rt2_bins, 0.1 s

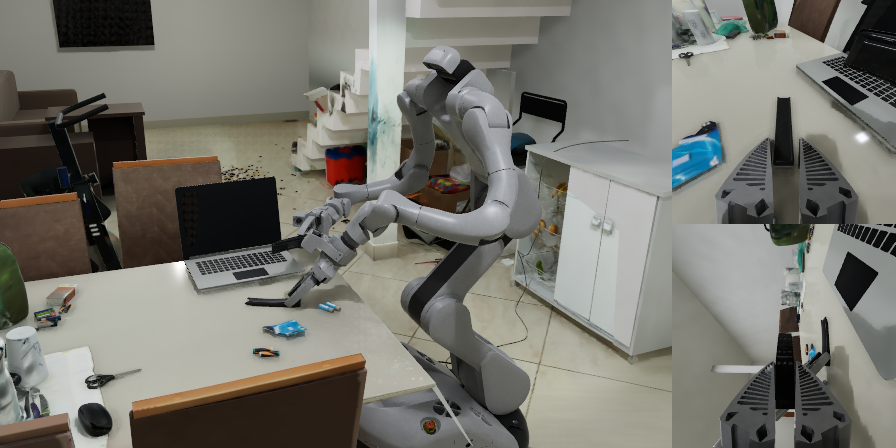R 466 -20 142, 62 78 0, 1 0 -100, 34. L 540 115 22, 61 -28 -74, -41 -91 0, 49. Camera 972 1692 843, -32 -88 -34, -94 34 0

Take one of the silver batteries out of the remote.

0 128 128 128 128 128 128 255 127 129 134 128 127 128 147
